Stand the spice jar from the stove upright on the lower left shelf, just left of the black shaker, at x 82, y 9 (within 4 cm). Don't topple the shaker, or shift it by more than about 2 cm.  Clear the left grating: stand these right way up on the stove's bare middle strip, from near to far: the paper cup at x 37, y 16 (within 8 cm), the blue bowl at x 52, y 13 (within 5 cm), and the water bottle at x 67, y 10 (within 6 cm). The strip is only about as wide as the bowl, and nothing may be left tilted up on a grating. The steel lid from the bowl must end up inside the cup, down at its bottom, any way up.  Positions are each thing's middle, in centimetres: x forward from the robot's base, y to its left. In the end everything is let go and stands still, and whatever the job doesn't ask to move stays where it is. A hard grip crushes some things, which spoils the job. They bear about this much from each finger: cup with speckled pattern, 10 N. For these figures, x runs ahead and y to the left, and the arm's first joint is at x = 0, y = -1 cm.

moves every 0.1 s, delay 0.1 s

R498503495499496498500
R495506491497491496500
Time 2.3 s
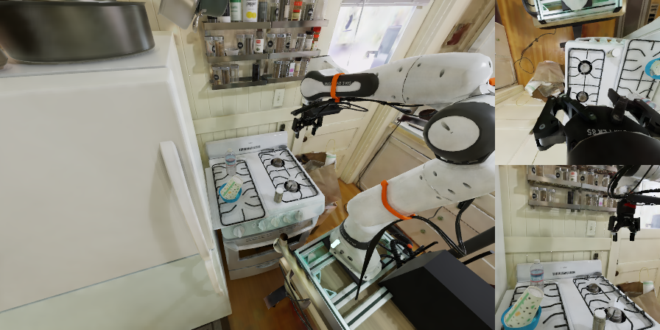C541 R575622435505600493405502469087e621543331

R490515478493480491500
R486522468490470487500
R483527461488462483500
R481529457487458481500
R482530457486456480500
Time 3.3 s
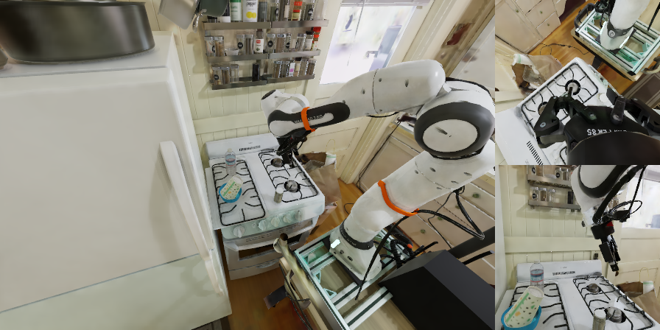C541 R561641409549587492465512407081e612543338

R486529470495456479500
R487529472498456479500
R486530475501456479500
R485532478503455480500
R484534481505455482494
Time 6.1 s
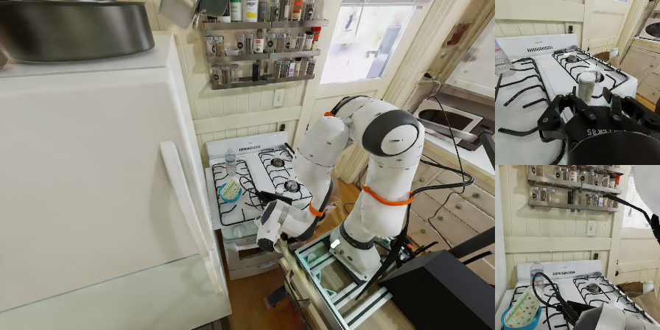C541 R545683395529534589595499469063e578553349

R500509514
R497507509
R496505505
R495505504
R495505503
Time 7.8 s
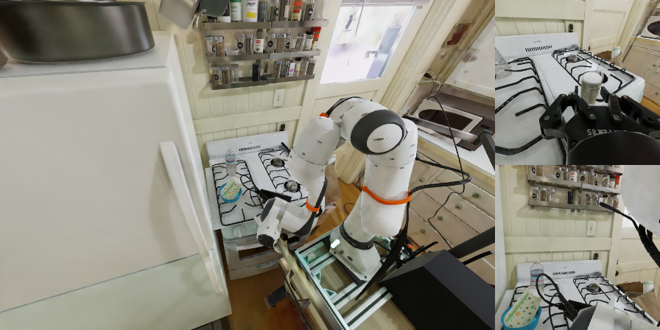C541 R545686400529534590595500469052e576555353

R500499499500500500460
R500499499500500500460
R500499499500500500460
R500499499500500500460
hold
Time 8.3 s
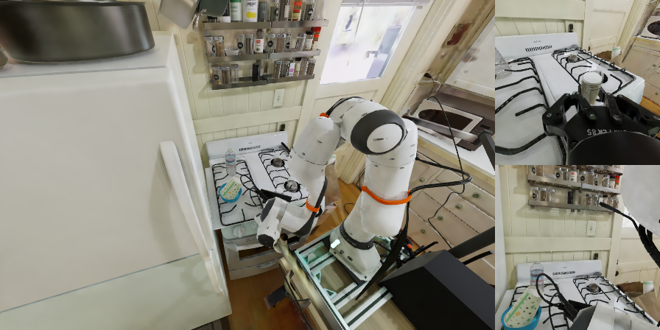C541 R545686400529534590595500469043e577555353

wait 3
R500493501
R500486502
R499469506
R499452511
R498438520500498499490
R498430528500496499490
R497427537500494499490
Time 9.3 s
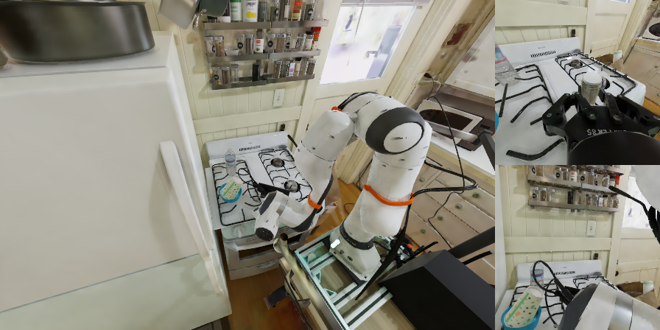C541 R541676404527534590596502470043e584551349

R497427543500493499490
R495429548500492498490
R493430551500490498490
R492432552501490498490
R491433552501489498490
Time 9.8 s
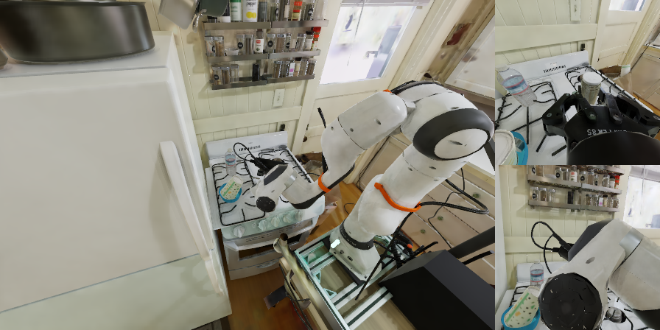C541 R535652419520535592598502478043e604544338

R489434551501490498490
R487434551501490498490
R485434551501490498490
R484435552501490497490
R483436553501490497490
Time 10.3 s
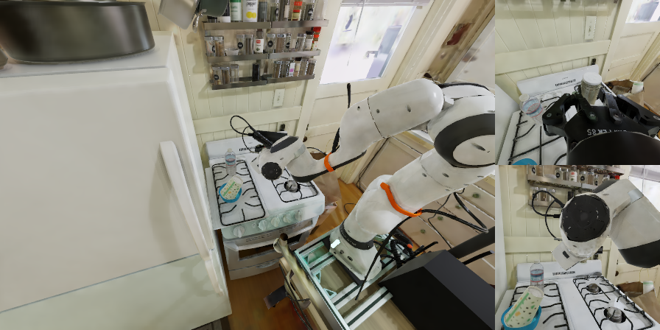C541 R529629438508535593599503490043e615543333

R483437553500490497490
R482438554500490498490
R482438554501490498490
R481438555501490498490
R480440555501491497490
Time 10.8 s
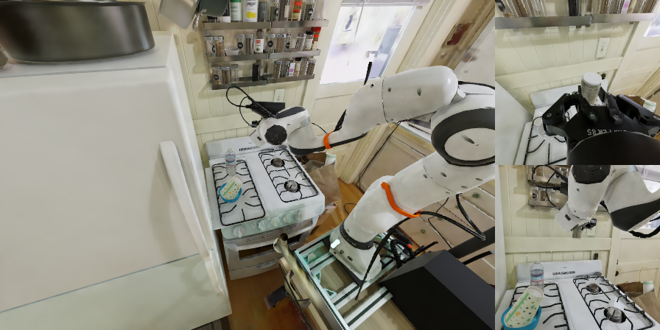C541 R522605456497535594600504502043e617543334

R478442557501491497490
R477445558500491497490
R476447559498491498490
R475447560498491498490
R475447560498491498490
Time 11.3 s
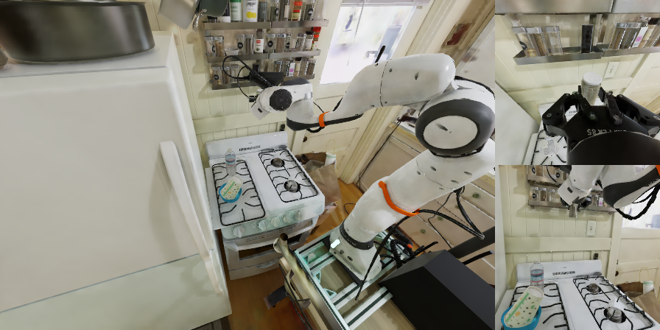C541 R516582473486533593599503514043e615543340

R474447559499491498490
R476454554499492498490
R478461549500493498490
R482474539500495498490
R485484531499496499490
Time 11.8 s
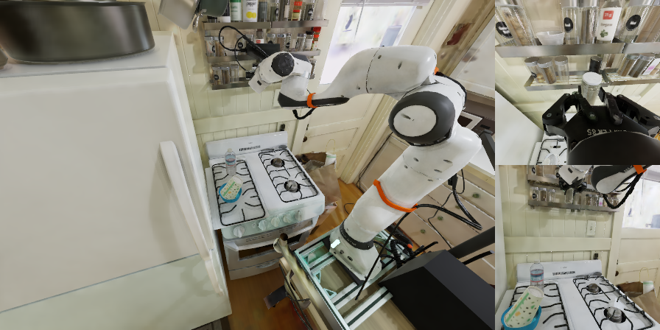C541 R509562489477533591597502524043e609544350

R489493522
R492499515
R495502511
R496503509
R497504508
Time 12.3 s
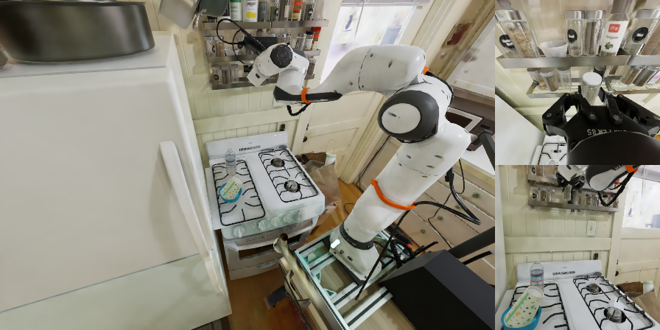C541 R507558493475533591597502526043e606545354

R497504508
R498504508
R498502506
R499501504
hold
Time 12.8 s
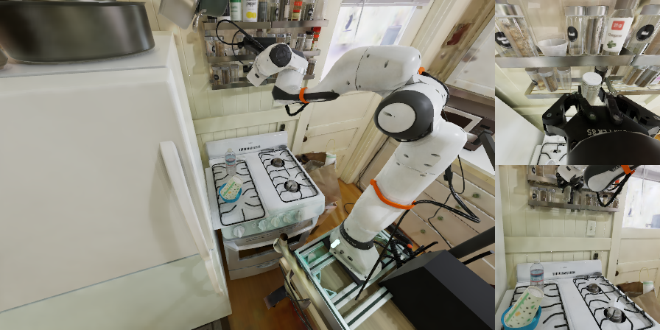C541 R506559495475534590596502526043e605545356

hold
R501499498
R501500498
R501500498
R501500498
R501500498
R501500498
R501500498
R501500498
R501500498
R501500498
R501500498
R501500498
R501501498
R501502499
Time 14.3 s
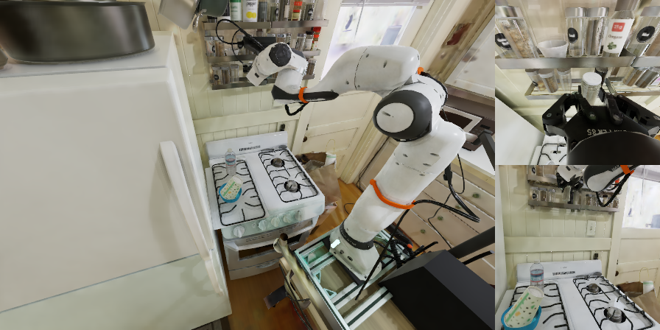C541 R506559496475534591596502526043e604545356

R501502499
R501502499
R501502499
hold
hold
hold
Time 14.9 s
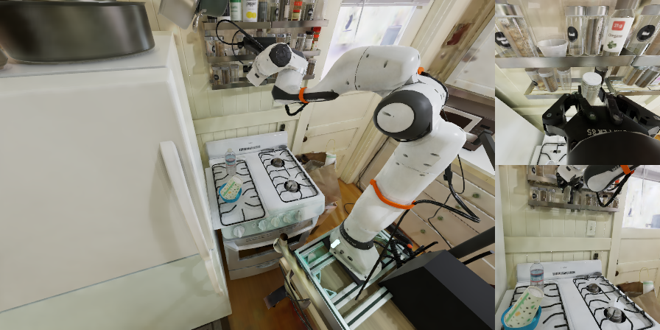C541 R506559495475534590596502526043e605545356

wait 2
R499500500
R498500501
R495500501501500499490
R493500502501499498490
R490500502
R488500503501499497490
R487500510
R487500518
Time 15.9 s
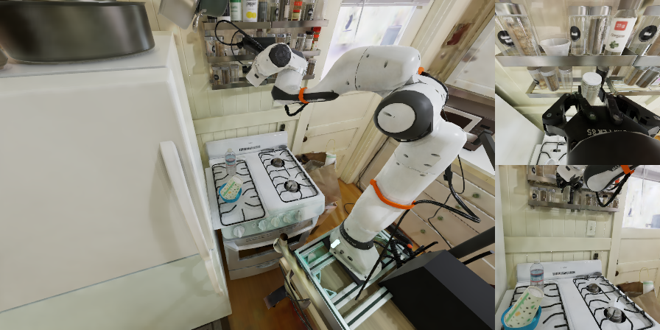C541 R505559494474535590596500528043e604545356

R487499525
R487498530
R488498534
R488497536
R488497536
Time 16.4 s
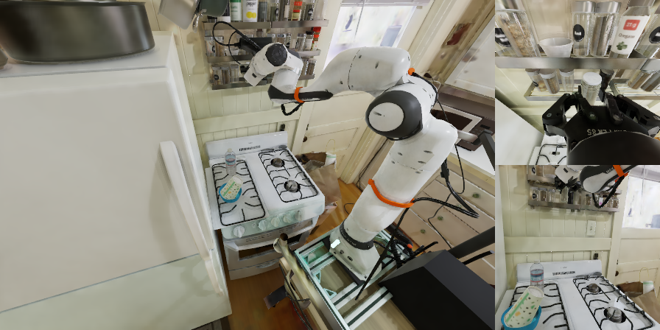C541 R502560499474535590596499528043e601547360

R488497536
R488497534
R489497532
R490497527
R491497523
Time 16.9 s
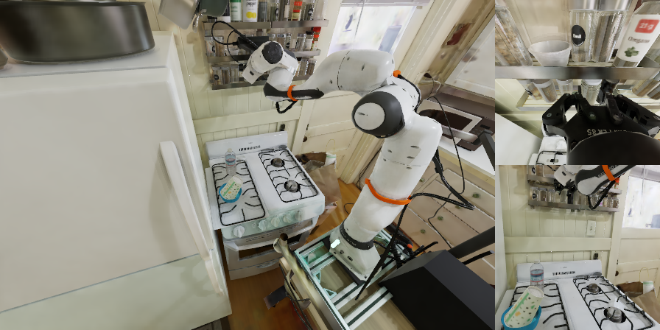C541 R500560507474535590596499528043e597550366

R492497518
R493497514
R494497512
R495498510
R496500510
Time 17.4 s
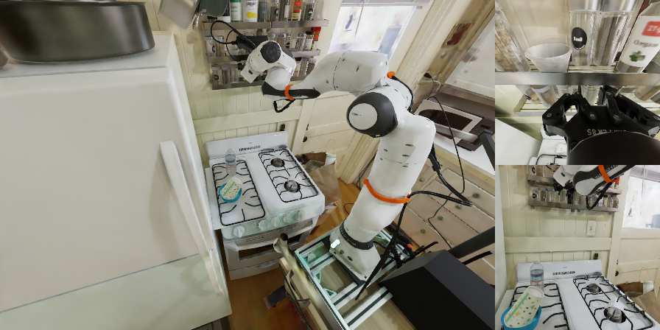C541 R499559510474535590596499528043e595551369

R497502508
R498506506
R499508503
R499509502
R500509501
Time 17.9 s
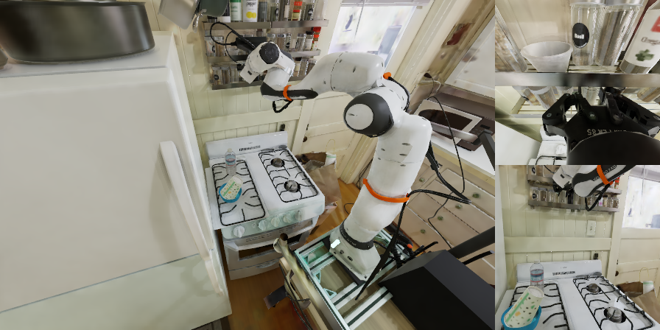C541 R498561512474535590596499528043e594552371

R500508500
R501508499
R501509498
R501509498
R501508498
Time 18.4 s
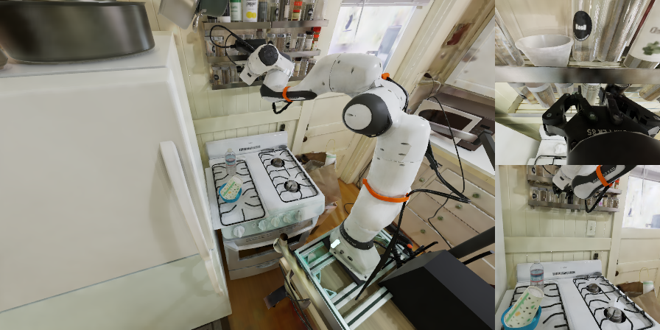C541 R498564512475536590596498528043e594552371

R501507498
R501505497
R501504497
R501503497
R501503497
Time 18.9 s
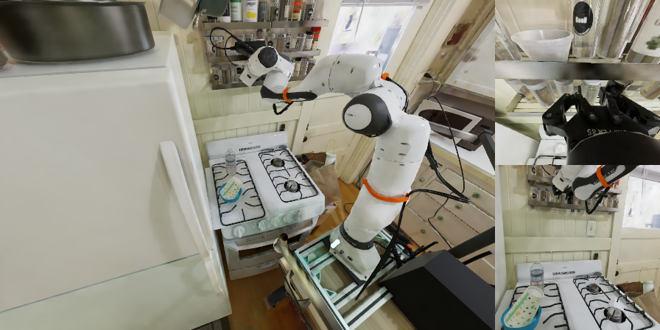C541 R498565512475536590596498527043e594552371

R501503497
R501503497
R501503497
R501503497
R501503497
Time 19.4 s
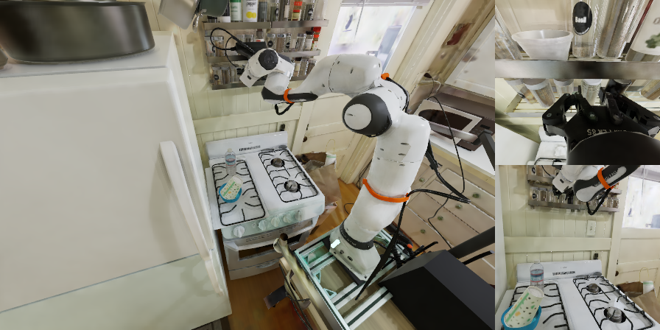C541 R498565513474534591596499528043e594552371

R501503497
R501503498
R501502499
R501502500
R501502500
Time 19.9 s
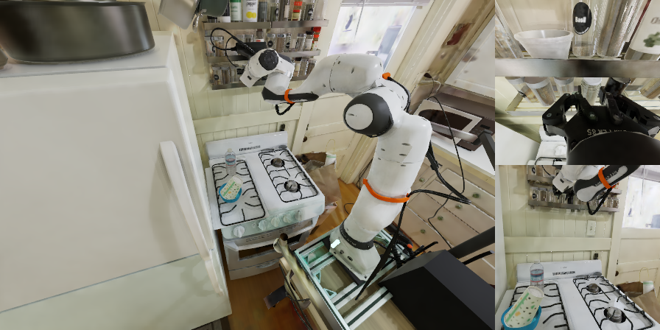C541 R498565512474534591596499528043e594552370

R501502500
R501502500
R501502501
R500502501
R500502501
R500502501
R500502501499500500514
R500502501
R500502501
R500500501500500500496
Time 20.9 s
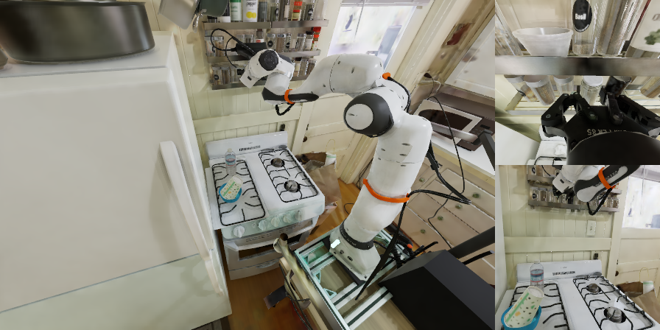C541 R498566512475535590596499528053e595552370

R500494501501500501489
R500491501501500501490
R500491501
R499492501
R499494501
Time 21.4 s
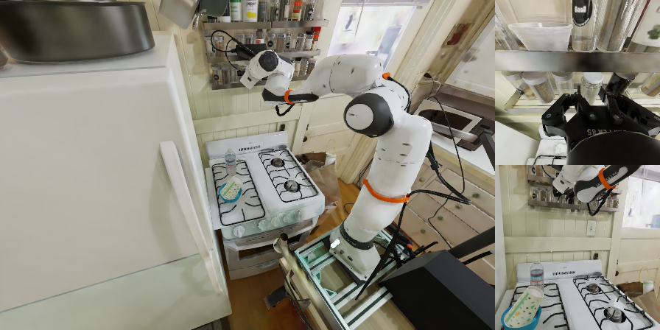C541 R498567511475535590596499528046e595552370

R499497501
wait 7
R501501499
R502501497
R505501490
R508501484
R512501468
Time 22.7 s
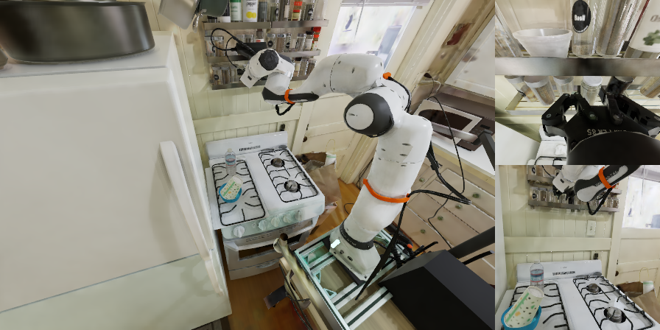C541 R498565511474534590596499528046e595551369

R516501454
R514509439497504501500
R513517429494508503500
R507533421489516506531
R502545417485523508531
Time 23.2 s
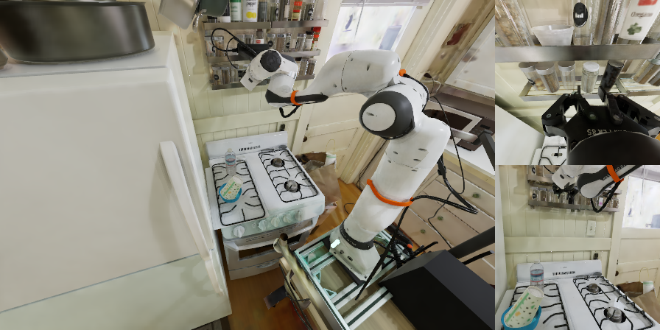C541 R500567498478538590597503523047e599548361

R498553417482527510528
R496556419480529511519
R495556423480529512510
R495554427480530513500
R493554430481530513500
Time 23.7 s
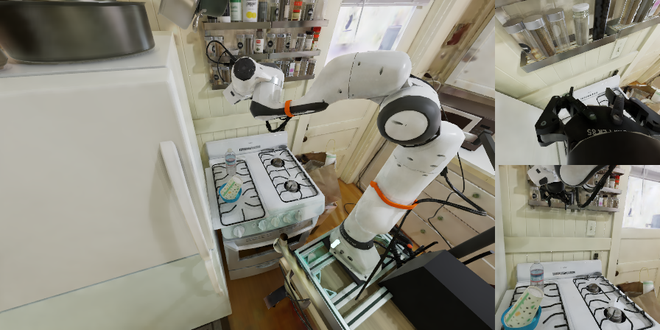C541 R498587468502559581598515487077e599546352

R490553433481531513500
R487552435481531512500
R484551436481531512500
R482550437481532512500
R482549437481532512500
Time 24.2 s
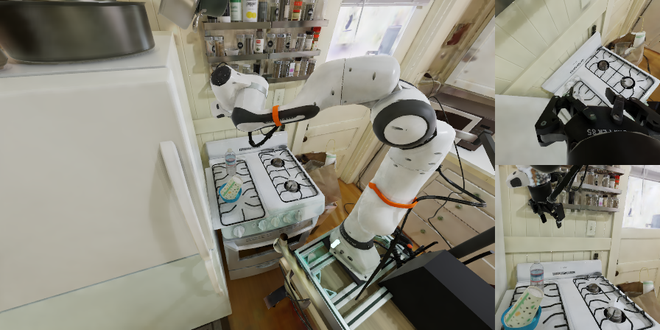C541 R496609439518580557582519447077e594547352

R482549436481532512500
R482549436481532512500
R483549438482531511500
R485549440483530510500
R491550449486527509500
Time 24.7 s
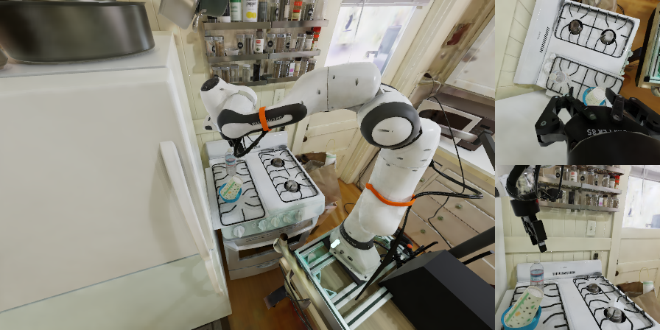C541 R490629413521595524553509416077e588550355

R494552457488523508500
R500549475494516506500
R505544489498510503500
R507533498501506502500
R506523502501504502500
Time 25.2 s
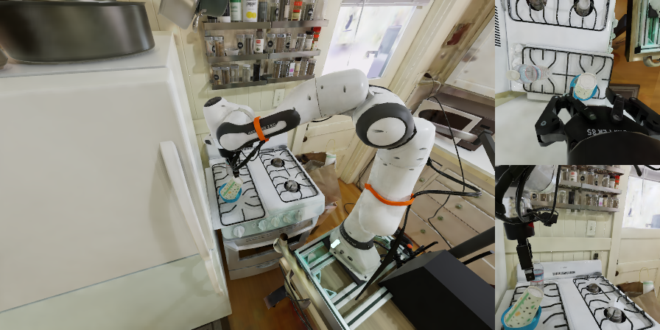C541 R488647399519598505534499406077e586551356

R505513504502503502500
R504506505502503502500
R503502505502502502500
R503501504502502501500
R503501504502502501500
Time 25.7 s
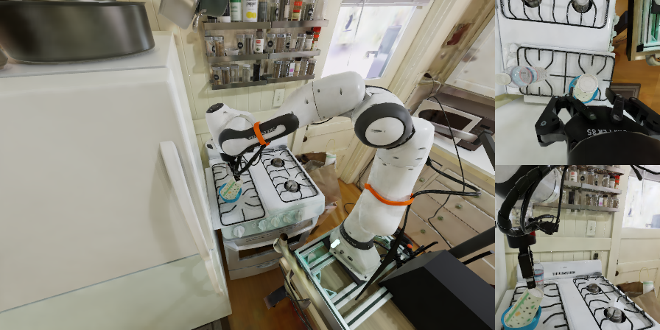C541 R489652399518598505532499405077e585551356

R503501504502502501500
R503500504
R503500503
R503498502
R503498501
R502497501
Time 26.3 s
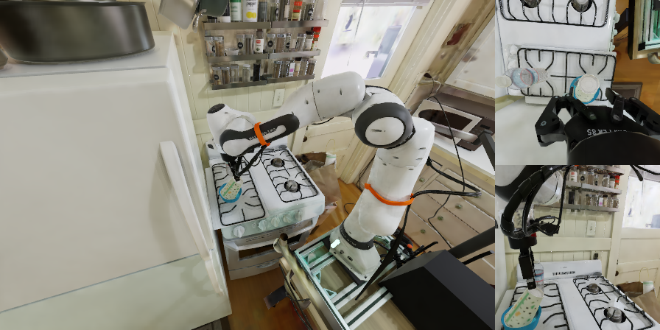C541 R489652399517598505531500405077e586551356

R502498501
hold
hold
hold
hold
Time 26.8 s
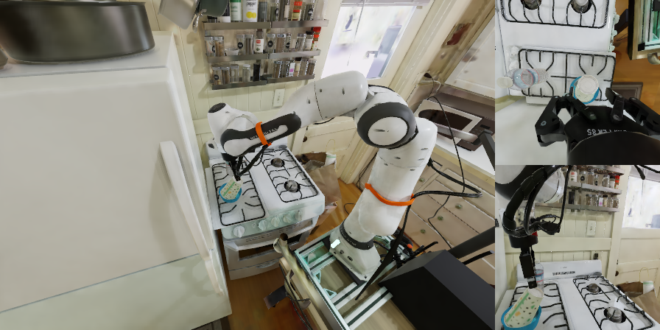C541 R489652399517598506531500405077e586550356

hold
hold
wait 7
R499504500
R499507500
R501514500
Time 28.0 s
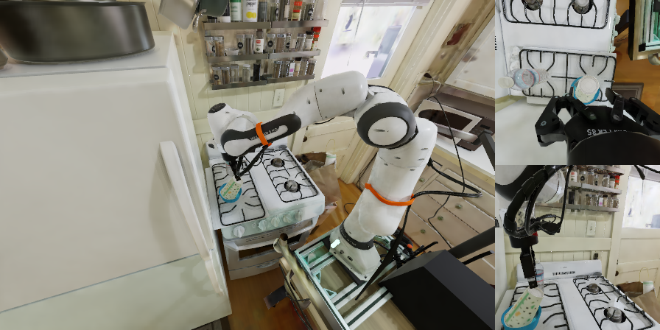C541 R490652400517598506531501405077e586550356

R502519500
R502521501
R502520501
R502517501
R501511501
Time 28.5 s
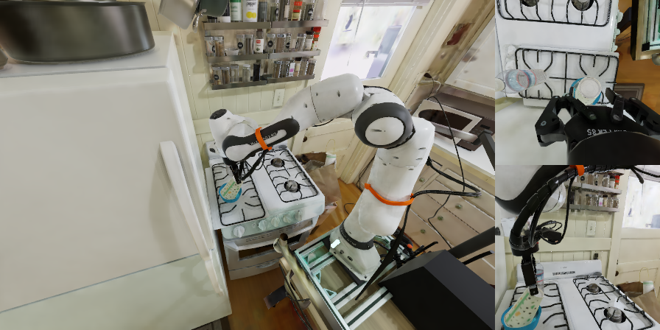C541 R490658400517598506531501405077e585551356

R501509501
R501509501
R501510501
R501509501
R501508501
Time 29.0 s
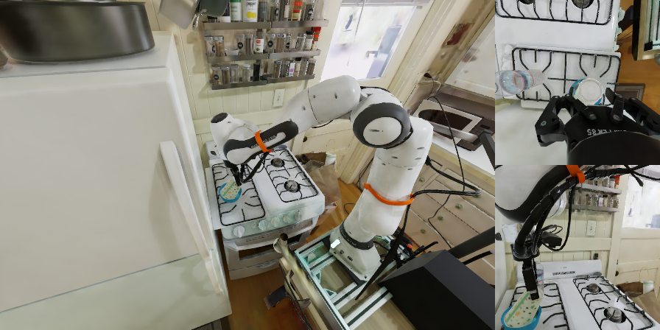C541 R491661400517598506531501405077e585551357

R501507501
R501505501
R500504501
R500503501
R500502501
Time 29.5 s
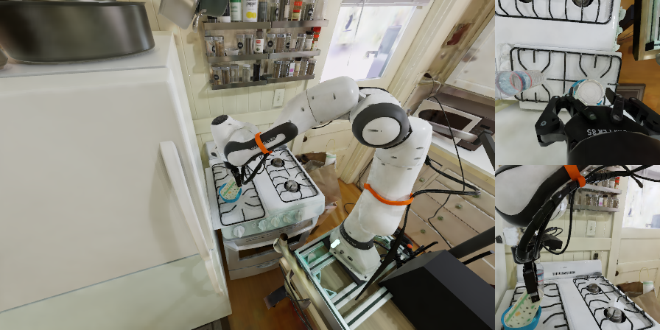C541 R491663400517598506531501405077e585552357

R500502501
R500502501
hold
hold
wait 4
R500500500500500501490
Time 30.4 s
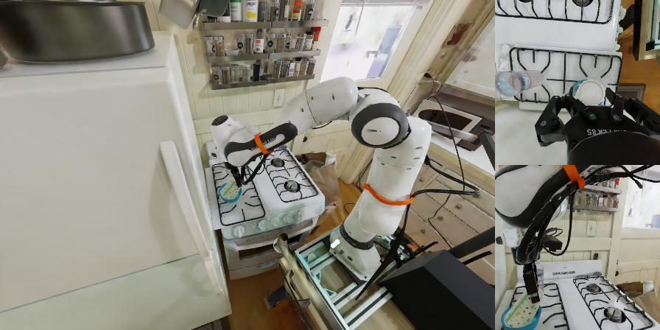C541 R491663400518598506531501405077e584552357

R500500500500500501490
R500501500500500501493
hold
R501501499
R501501499
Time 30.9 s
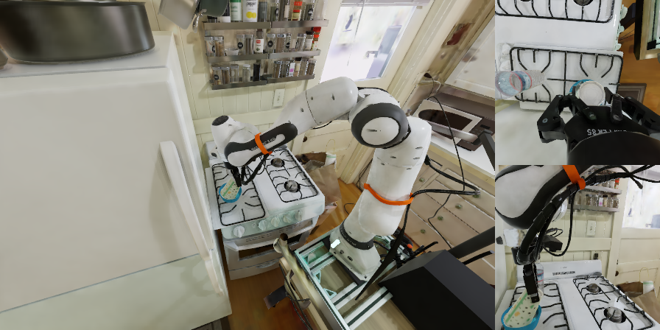C541 R491664400517598506531501405067e584552358

R499502499
R498503499
R496505498
R495507498
R494508498
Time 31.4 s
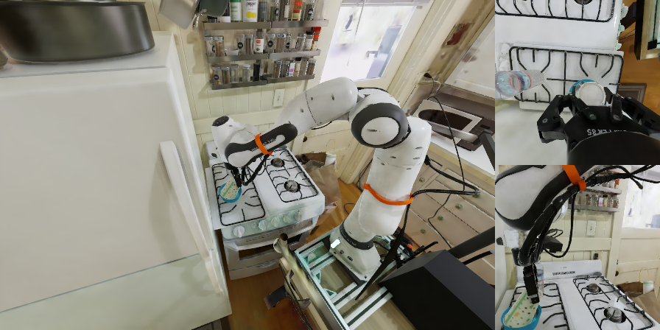C541 R491664400516598506531501405067e584552358

R493509497
R491510497
R491509497
R490509497
R489508497
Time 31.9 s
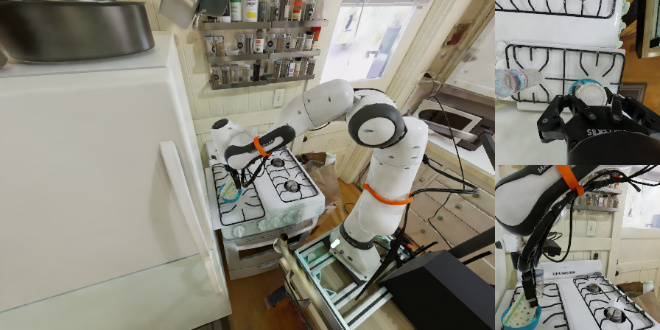C541 R490667399516599506531501405067e583553359

R489507497
R489507498
R488508498
R488508499
R488509499
